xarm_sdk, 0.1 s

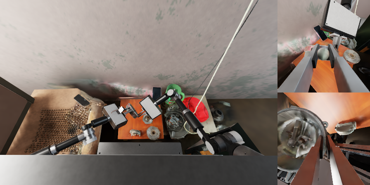R 462 7 135, -28 71 -65, -70 -61 -37, 5. L 470 69 226, 53 -69 -49, -79 -61 0, 17. Base. Camera 146 0 978, 52 1 -85, 0 -100 -1
right.set_servo_cartesian([461.6, 6.7, 134.7, -150.1, 41.5, -27.8])
right.set_gripper_position(55)
left.set_servo_cartesian([470.4, 69.4, 225.9, 179.8, -60.9, -52.2])
left.set_gripper_position(178)
base.move(0.0, 0.0, 0.0)

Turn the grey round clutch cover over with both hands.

right.set_servo_cartesian([454.7, 6.5, 138.4, -147.1, 45.9, -27.6])
right.set_gripper_position(0)
left.set_servo_cartesian([469.9, 62.4, 233.3, 180.8, -62.8, -55.2])
left.set_gripper_position(154)
base.move(0.0, -0.1, 0.0)
